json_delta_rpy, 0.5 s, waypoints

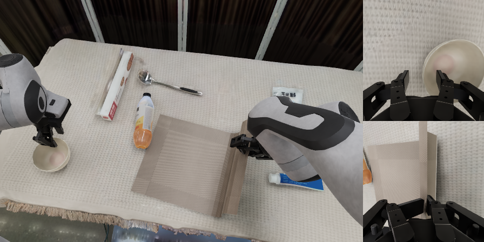R 395 -148 133, 4 43 -90, -14 -89 -43, 0. L 385 467 60, -19 0 -98, -98 0 19, 45. Camera 104 -4 870, 44 7 -89, 15 -99 0

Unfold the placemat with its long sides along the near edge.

{"right": {"position": {"x": -9.2, "y": -56.5, "z": -57.3}, "rotation": {"roll": 2.1, "pitch": -1.5, "yaw": 0.8}}, "left": {"position": {"x": 0.2, "y": 0.0, "z": -0.4}, "rotation": {"roll": 0.3, "pitch": -0.2, "yaw": 0.4}}}
